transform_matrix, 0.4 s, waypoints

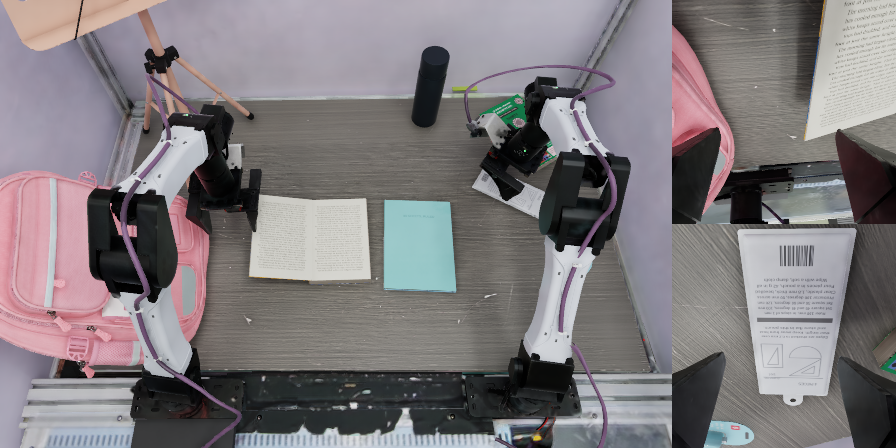R 452 -360 53, 10 20 -97, 83 -55 -2, 85. L 322 241 102, -1 -8 -100, 1 -100 8, 86. Camera -170 11 967, 49 2 -87, 0 -100 -2
right matrix: 0.543 0.833 0.104 0.452 0.809 -0.553 0.200 -0.360 0.224 -0.024 -0.974 0.053; gripper: 0.085
left matrix: 1.000 0.012 -0.012 0.322 0.011 -0.997 -0.082 0.241 -0.013 0.082 -0.997 0.102; gripper: 0.086

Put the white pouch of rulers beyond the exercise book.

right matrix: 0.524 0.844 0.117 0.456 0.822 -0.536 0.193 -0.366 0.226 -0.005 -0.974 0.038; gripper: 0.086
left matrix: 1.000 0.012 -0.013 0.322 0.011 -0.997 -0.082 0.241 -0.014 0.082 -0.997 0.102
